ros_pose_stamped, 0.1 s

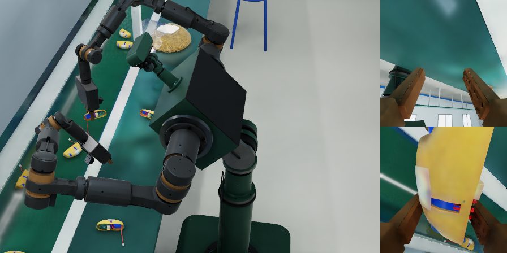R 608 -144 120, -2 8 -100, -61 79 7, 37. L 474 86 109, -34 -36 -87, 75 -67 -2, 36. Base. Camera -48 1417 1331, 13 -78 -61, -99 -16 0
right_pose: {position: {x: 0.6081, y: -0.1444, z: 0.1199}, orientation: {x: -0.321, y: 0.946, z: 0.041, w: 0.006}}
right_gripper: {position: 0.0370}
left_pose: {position: {x: 0.4736, y: 0.0864, z: 0.1092}, orientation: {x: 0.881, y: 0.397, z: -0.238, w: 0.097}}
left_gripper: {position: 0.0363}
base: {forward: 0.0000, left: 0.0000, turn_left: 0.000}

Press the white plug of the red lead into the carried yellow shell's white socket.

right_pose: {position: {x: 0.5884, y: -0.1327, z: 0.1149}, orientation: {x: -0.262, y: 0.963, z: 0.064, w: 0.001}}
right_gripper: {position: 0.0299}
left_pose: {position: {x: 0.4736, y: 0.0863, z: 0.1091}, orientation: {x: 0.881, y: 0.398, z: -0.238, w: 0.097}}
left_gripper: {position: 0.0362}
